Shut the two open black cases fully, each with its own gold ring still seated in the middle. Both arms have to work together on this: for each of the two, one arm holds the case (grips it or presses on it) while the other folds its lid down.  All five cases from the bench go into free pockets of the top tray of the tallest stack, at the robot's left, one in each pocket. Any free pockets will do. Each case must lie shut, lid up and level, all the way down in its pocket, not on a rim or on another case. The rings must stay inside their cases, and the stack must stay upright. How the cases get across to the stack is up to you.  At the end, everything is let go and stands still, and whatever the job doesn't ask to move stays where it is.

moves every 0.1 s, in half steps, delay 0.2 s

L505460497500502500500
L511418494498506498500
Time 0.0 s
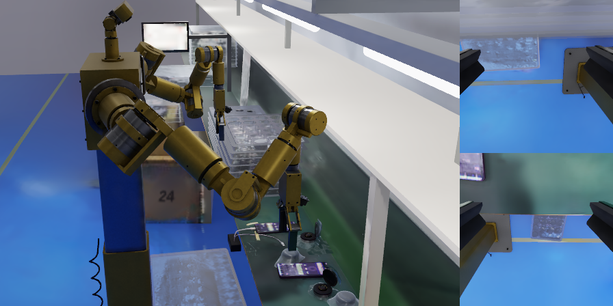C520 R544692586500600500516500401091e513640547 L490691815502600498515498401093e458644849

L529426482496520489500e530434513
L538452475494532485500e509446524
L535466483498534486494
L538468477496534487494
L539470471494536487493e502466512
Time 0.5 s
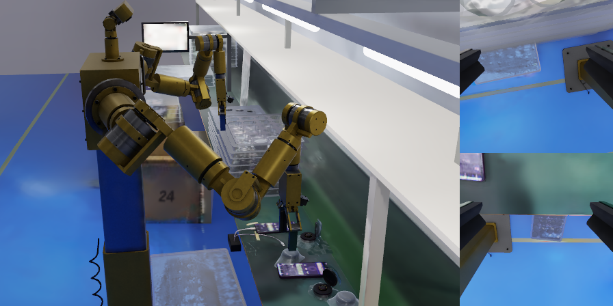C520 R544692586500600500516500401091e513640547 L495678811506600495497495400092e464635850

L539470471494536487500e499462520
L537470483498532488500
L536470477496532487500
L536470473494534487495
L537470471494536487495e506480503
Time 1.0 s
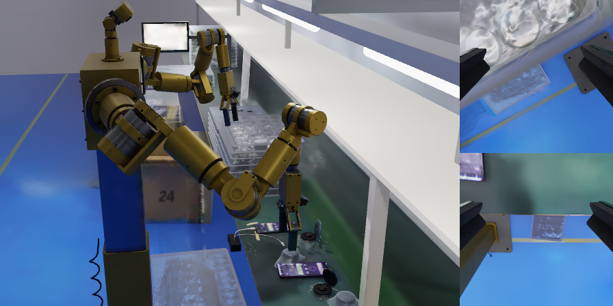C520 R544692586500600500516500401091e513640547 L504671805514598488463494407085e466629851

L537470471496536487494e506478503
L536470475496534487500
L536470473494534487495
L537470471494534489500
L537470471496534489500
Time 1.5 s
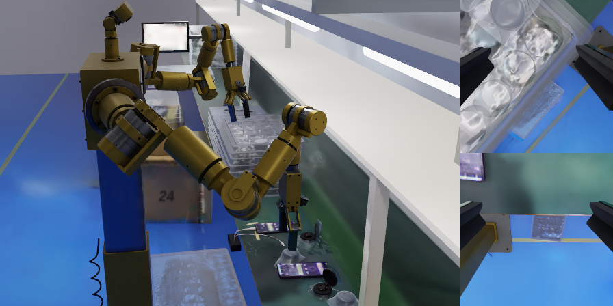C520 R544692586500600500516500401091e513640547 L514664797519596478433496426078e469625849

L537468471496534487500
L521480483495518493500
L505492495
hold
hold
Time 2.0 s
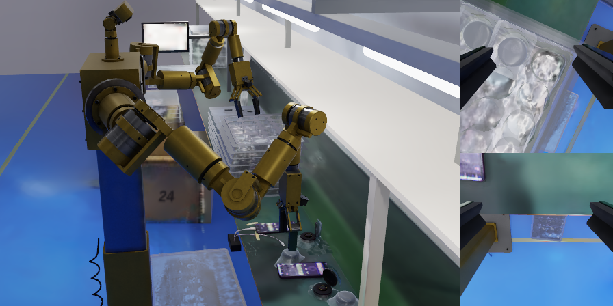C520 R544692586500600500516500401091e513640546 L522658792520593469417499444075e472623846

hold
R507502497500502498500e499498496
R520512489497512495500e496494487
R540524476493522491500e494490475
R557534458492530487500e489484464
R570542440489538482500e485478453
R579546421487544480500e482472447
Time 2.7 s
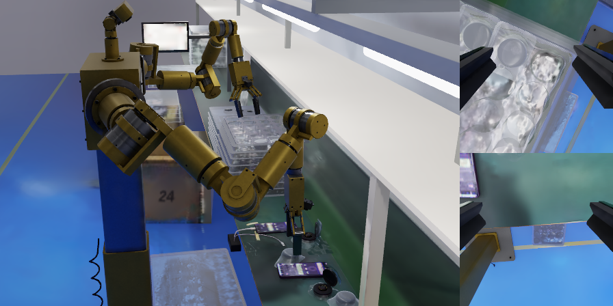C520 R550695584505600498505498400091e512639543 L522658791520593469417499444075e472623846

R581548403487546476500e478470442
R582546385488546474500e473466439
R574542372488544474500e471464441
R567536367490542472500e470462443
R556528369490536474500e469464449
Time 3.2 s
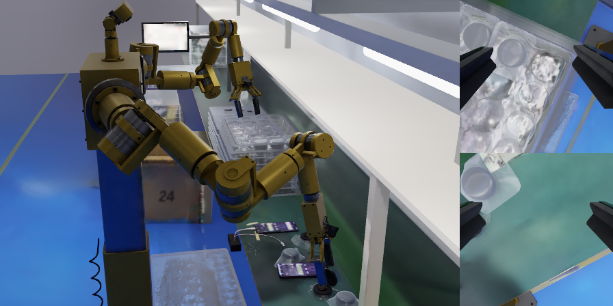C520 R572707562523596483463493408091e506632530 L522658791520593469417499444075e472623846

R542520373491530478500e472466457
R530514393493524481500e473470464
R519508414494518485500e480476473
R509504451497510491500e486486484
R501502478e495494493
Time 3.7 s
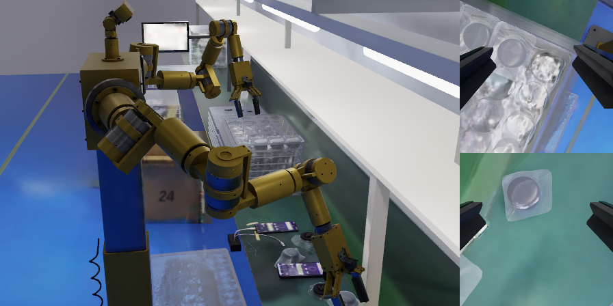C520 R585714533536588469437499422091e500624519 L522658791520593469417499444075e472623846

R499500494
hold
hold
hold
R514508502e505508507
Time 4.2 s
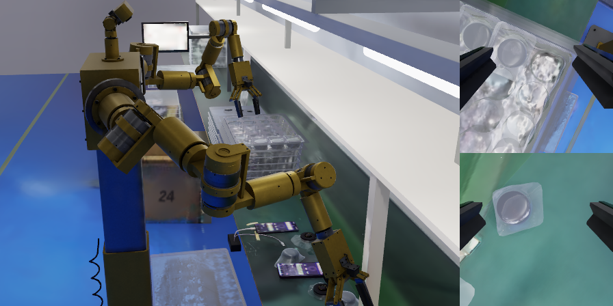C520 R586714528538587467434500424091e499623518 L522658791520593469417499444075e472623846

R544526507500500498500e518526527
R567550514e529546547
R566568518e533556562
R548572519e527552561
R524554516502500502500e518536543
R505526509e509516522
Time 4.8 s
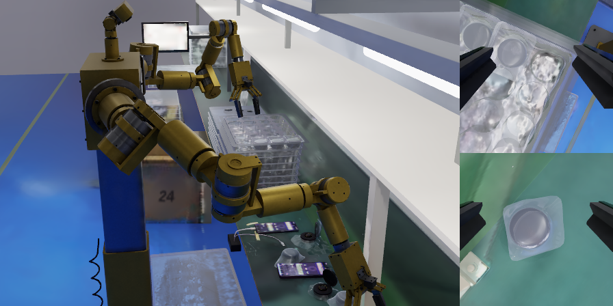C520 R599724528539586466434500425091e504630526 L522658791520593469417499444075e472623846

R499508506
hold
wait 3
R491508503500500502491
R483516506500500502491
R487514504500500500493
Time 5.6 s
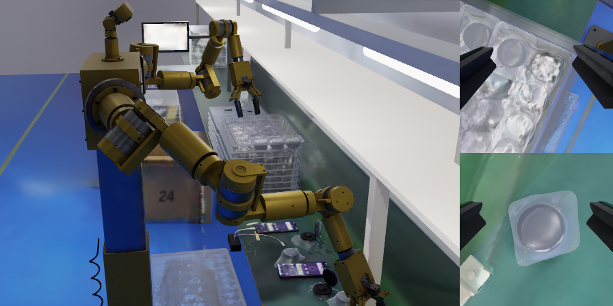C520 R600729530538586467434500425090e505634530 L522658791520593469417499444075e472623846

R494514501
R494520499
R496522499
R498520500
R498518502
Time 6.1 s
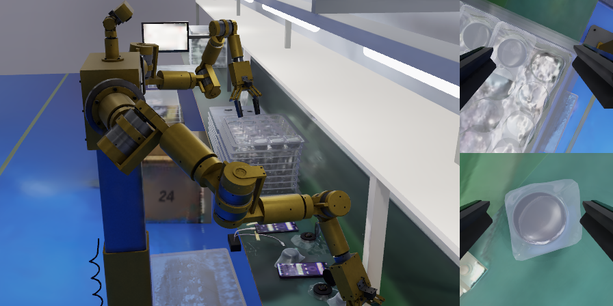C520 R599733531538586467434500425082e504636530 L522658791520593469417499444075e472623846

R500514500
R500510500500500502491
R498508500500500502491
R500504502500500500460
R500502500500500500465
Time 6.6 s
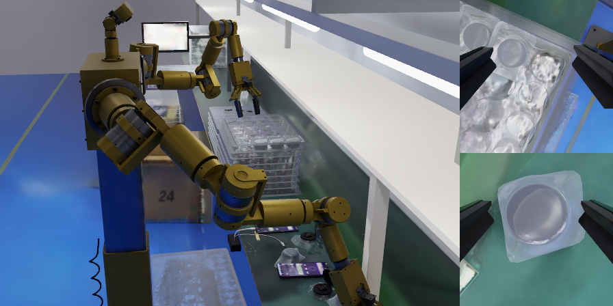C520 R598737531537587467434499425076e504637531 L522658791520593469417499444075e472623846

R500500500500500500477
R500500500500500500484
R500500500500500500484
R500500500500500500484
R500454500
R500408500
R506386501
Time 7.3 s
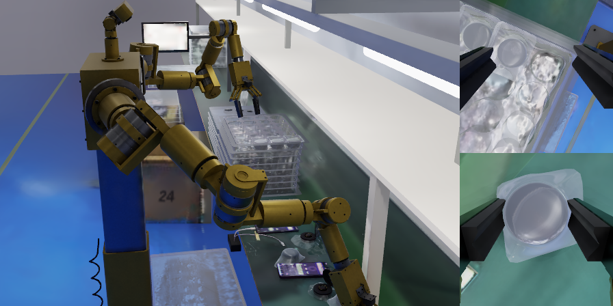C520 R597736531536587467434499425055e505637531 L522658791520593469417499444075e472623846

R506386503
R497400530500488498490
R490412553500478498490
R482424568500470498490
R478432580500466498490
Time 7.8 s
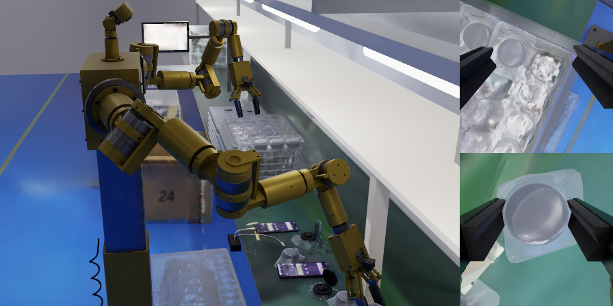C520 R596711536538587469438499421055e505627526 L522658791520593469417499444075e472623846

R476434581500464498490
R477432584500464498490
R476434581500464498490
R477432586500462498490
R489458549500480498490
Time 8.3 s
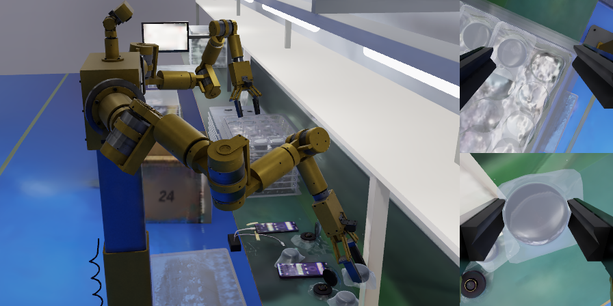C520 R589694557546587483466499406055e503620521 L522658791520593469417499444075e472623846

R500484514
hold
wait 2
R500506510500498502490e503502505
R496522542503492505490e512510516
R489544587509482509490e520518529
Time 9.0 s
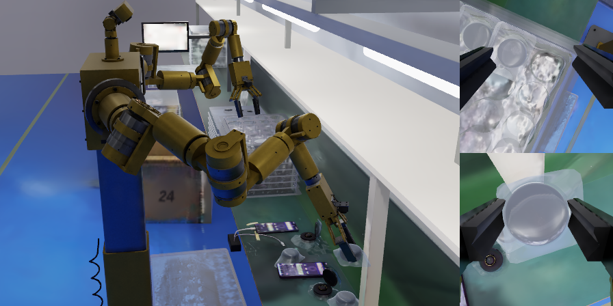C520 R587687566548587489479500402055e504618522 L522658791520593469417499444075e472623846

R480564629510472516490e529524547
R469576663511466518490e538530567
R456580698515460519490e542532581
R436582719515456520490e544530596
R422576731513452518490e544524610
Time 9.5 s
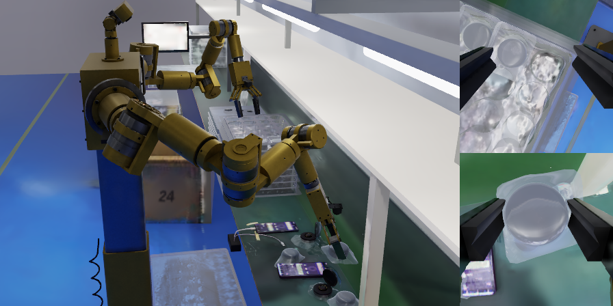C520 R582702595539592506500506400055e511623533 L522658791520593469417499444075e472623846

R409568737514448514490e540520621
R400562732511446510490e533512630
R394554721507446505490e525504639
R396542709506448501490e517494644
R402532693505450495490e506486645
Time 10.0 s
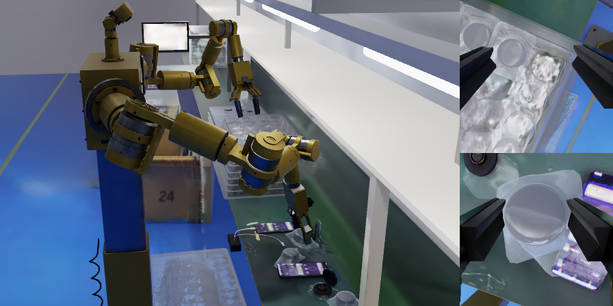C520 R561721653518594529542519411055e520628562 L522658791520593469417499444075e472623846

R412522677504452488490e495478641
R425512661502454484490e486474633
R439502647503456480490e477470624
R454492633503462478490e471468611
R466484616504466476490e469468596
